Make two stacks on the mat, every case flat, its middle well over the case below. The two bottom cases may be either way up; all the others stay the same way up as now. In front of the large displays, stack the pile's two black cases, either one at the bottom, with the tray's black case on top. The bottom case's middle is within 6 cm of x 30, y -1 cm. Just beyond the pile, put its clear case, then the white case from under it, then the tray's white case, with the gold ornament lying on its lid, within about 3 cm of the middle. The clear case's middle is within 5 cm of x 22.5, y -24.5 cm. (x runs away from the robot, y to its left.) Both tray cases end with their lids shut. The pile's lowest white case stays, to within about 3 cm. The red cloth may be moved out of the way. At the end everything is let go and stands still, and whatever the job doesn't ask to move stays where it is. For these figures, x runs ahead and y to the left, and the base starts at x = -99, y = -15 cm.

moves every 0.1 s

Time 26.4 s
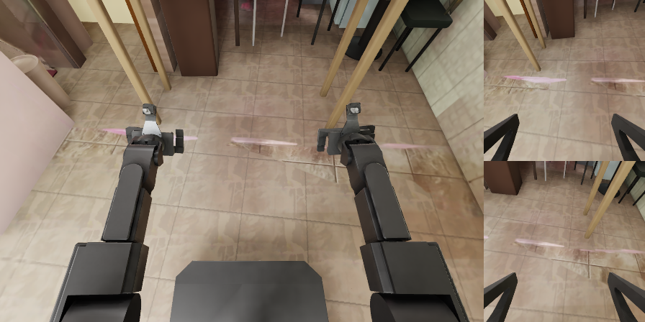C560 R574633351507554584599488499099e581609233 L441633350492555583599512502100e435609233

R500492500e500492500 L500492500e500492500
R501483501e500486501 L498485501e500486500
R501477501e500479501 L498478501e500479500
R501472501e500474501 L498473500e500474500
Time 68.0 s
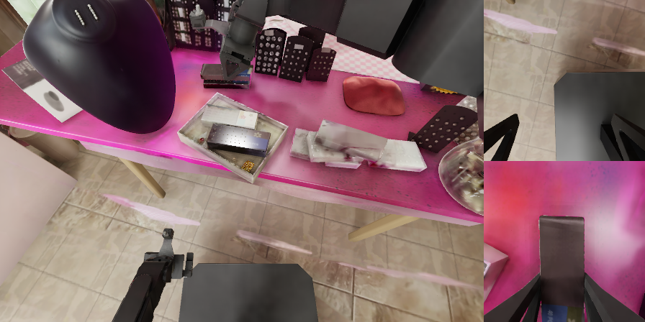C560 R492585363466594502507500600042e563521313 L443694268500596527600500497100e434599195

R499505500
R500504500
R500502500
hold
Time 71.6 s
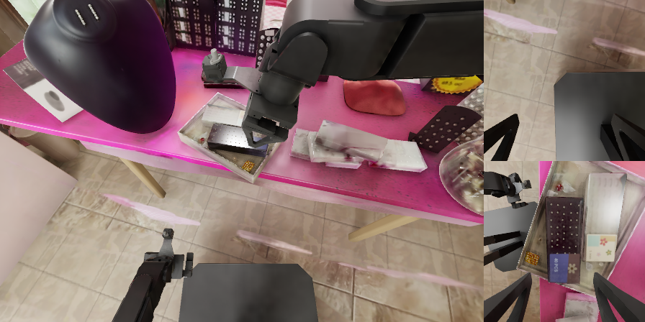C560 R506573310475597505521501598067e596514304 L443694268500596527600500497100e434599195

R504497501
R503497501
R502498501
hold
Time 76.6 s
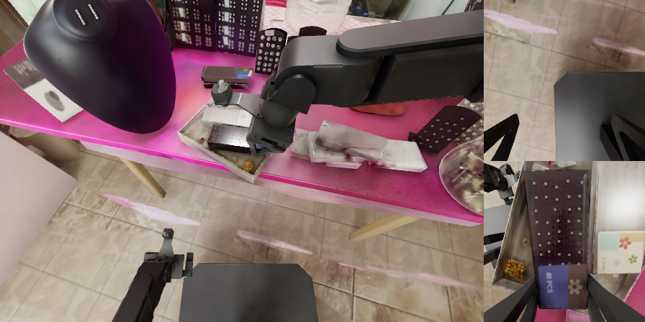C560 R508584310477597504523502597046e595517305 L443694268500596527600500497100e434599195

R498459505501499502490
R495461518502498502490
R495471526502498502490
R495486545501500501490
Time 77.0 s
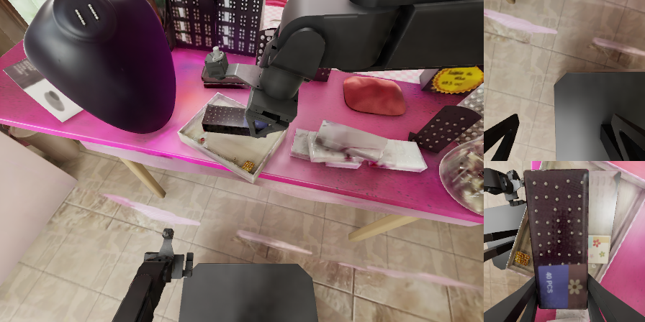C560 R507574315475597503517501598046e594511305 L443694268500596527600500497100e434599195

R492492556501499501490
R490495566501500501490
R491495569501500501490
R491495571501500501490
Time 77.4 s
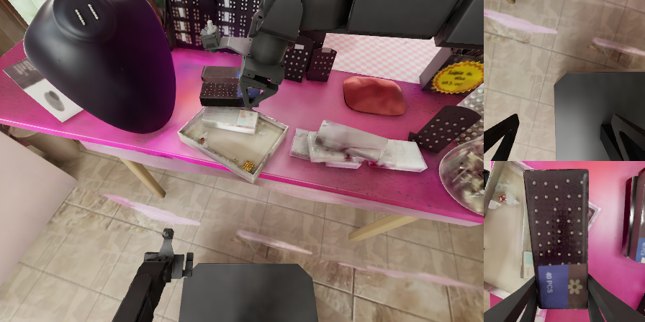C560 R503575335476597500509502600046e586510308 L443694268500596527600500497100e434599195

R492494571501500501490
R493494565501502501490
R495495560502503501490
R497502545502503501490
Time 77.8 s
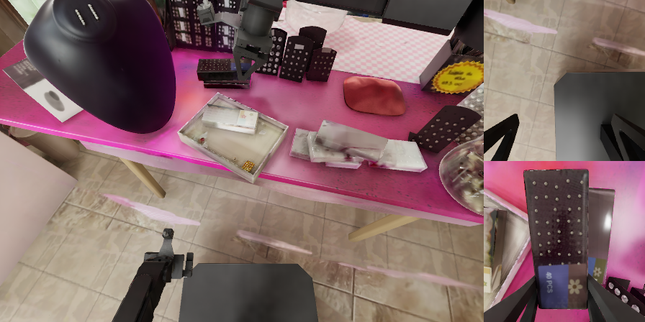C560 R500576355475597500504501600046e573511312 L443694268500596527600500497100e434599195

R499510535502504500490
R502513519
R503515510
R503511503
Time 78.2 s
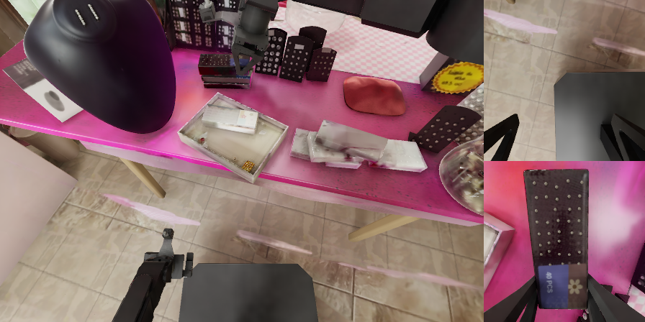C560 R500580362474597502507500600046e567513313 L443694268500596527600500497100e434599195

R502507502
R501504502e500506500
R501504501
R499502501
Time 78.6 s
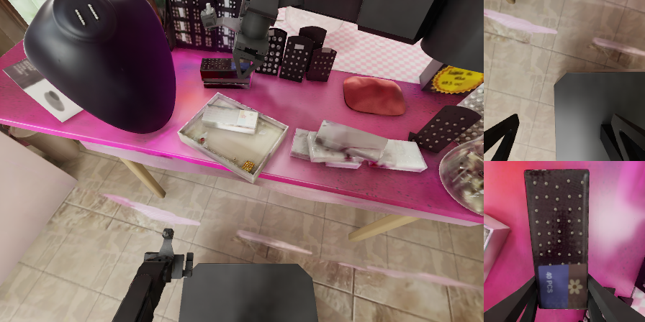C560 R500582362475597502507500600046e567515313 L443694268500596527600500497100e434599195

hold
hold
hold
R500500501499501501529
R500500501499501500529
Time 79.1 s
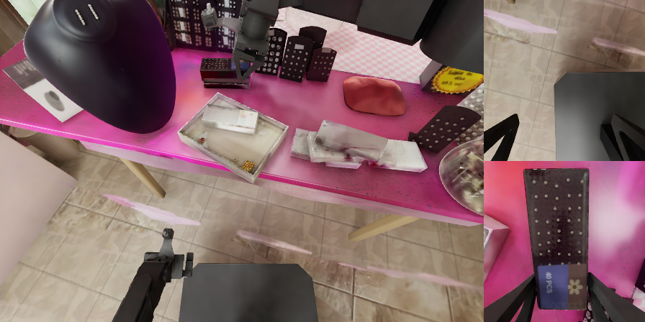C560 R500583362475597502507500600062e567515313 L443694268500596527600500497100e434599195

R500499500500500500521
R498496500
R499496500
R499497500
R499497500
R499492500
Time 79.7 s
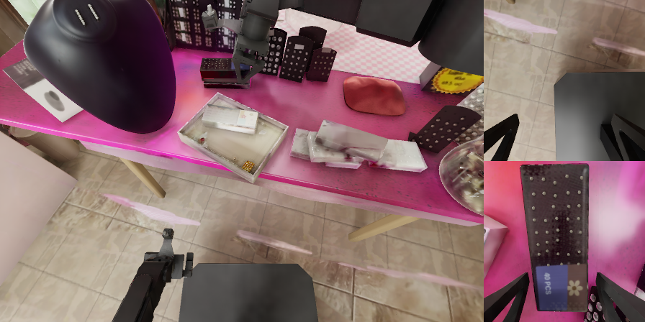C560 R501583362475597501507500600073e567515313 L443694268500596527600500497100e434599195

R499486500
R499474499
R500462501
R504460497501501502500
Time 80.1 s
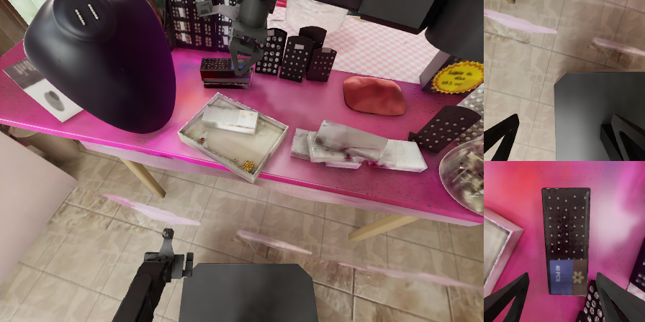C560 R499574361475597500506501600073e568512313 L443694268500596527600500497100e434599195

R512466493501503502500
R525481482501504501500
R531490474501504501500
R537496462500504502500
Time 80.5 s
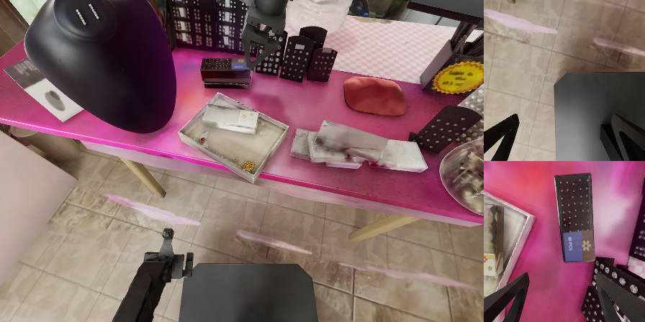C560 R507568355474596504515500599073e583508309 L443694268500596527600500497100e434599195

R539497457500505502500
R541499452500505502500
R540500451500506502500
R540500450500506503500
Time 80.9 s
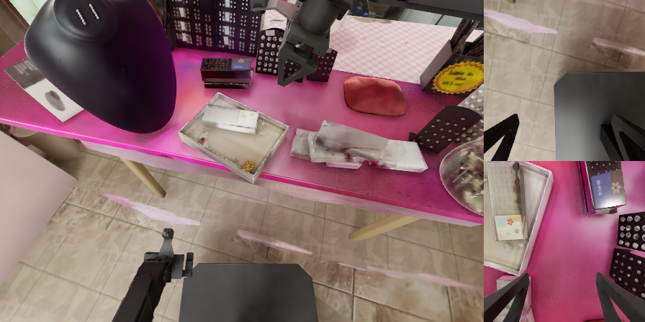C560 R523567339472596508527500596073e605508299 L443694268500596527600500497100e434599195

R541503450500506502500
R542505451500506502500
R540504452500506502500
R537503456500505501500
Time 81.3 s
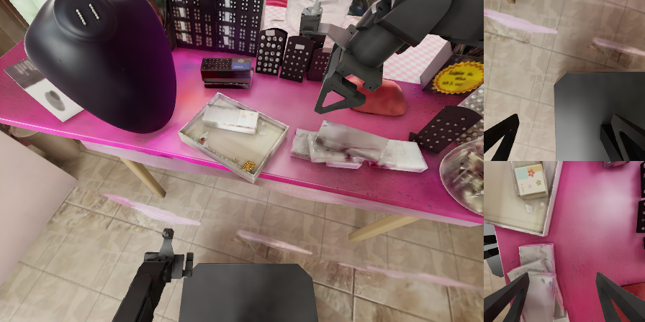C560 R538567322470595511537500593073e622509284 L443694268500596527600500497100e434599195

R534502460500504501500
R527503468500503501500
R524503473500503501500
R517503481
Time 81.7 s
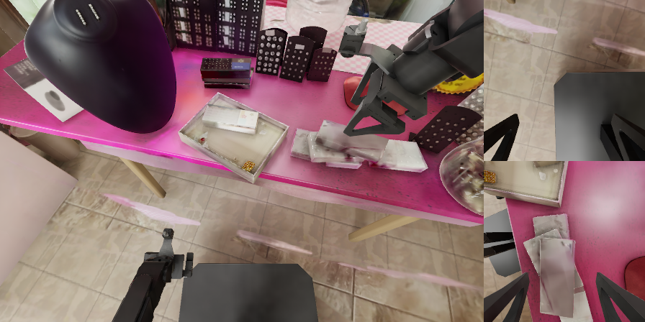C560 R548568311469594513541500591073e632509272 L443694268500596527600500497100e434599195

R513503485
R508503492
R505503495
R504503498
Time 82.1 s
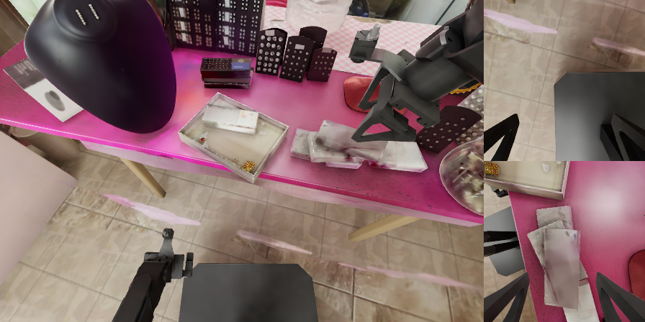C560 R550568309469594514541500591073e634508268 L443694268500596527600500497100e434599195

R504503498
R504503498
R503502498
R501501499
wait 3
R501509499
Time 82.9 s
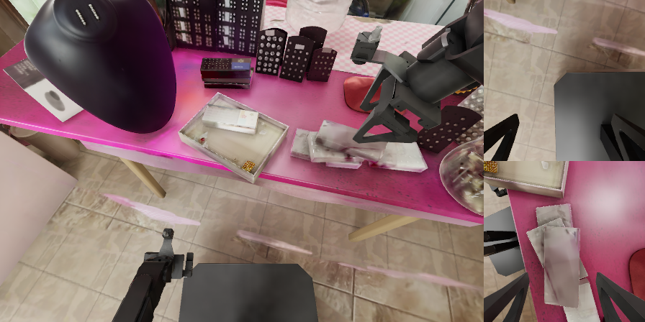C560 R550568309469594514542500591073e634509268 L443694268500596527600500497100e434599195

R501516499
R502520497498501499500
R502517500
R501513500
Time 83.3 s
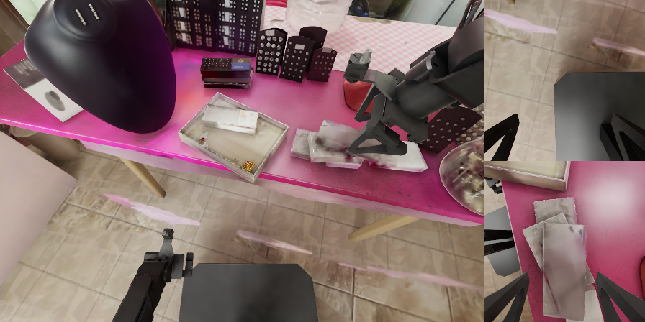C560 R550575307469594514541500591073e634511268 L443694268500596527600500497100e434599195

R501511501
R501509503
R500506503
R500506503
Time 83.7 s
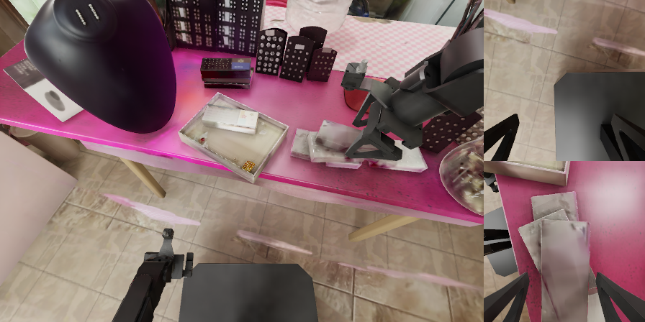C560 R551578307469594513541500591073e634513268 L443694268500596527600500497100e434599195

R500507503
R501509502
R501507503
R500504503
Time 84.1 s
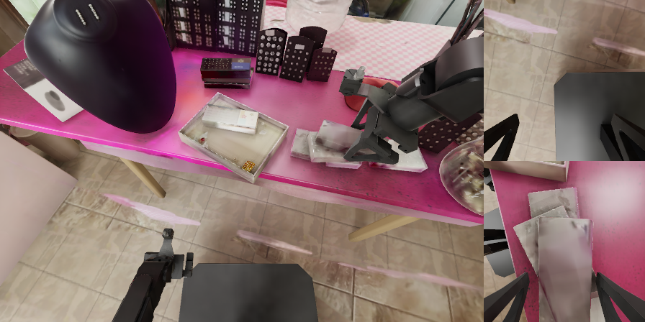C560 R551580307469594513542501591073e634513269 L443694268500596527600500497100e434599195

R500501503
R499501503
R499501503
R499501502
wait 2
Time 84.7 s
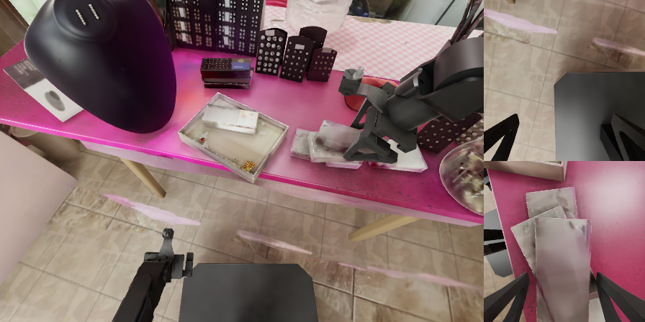C560 R551580308470594513542501591073e634514269 L443694268500596527600500497100e434599195

hold
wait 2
R500499500500501500494
R500499500500501500494
R500499499500500500488
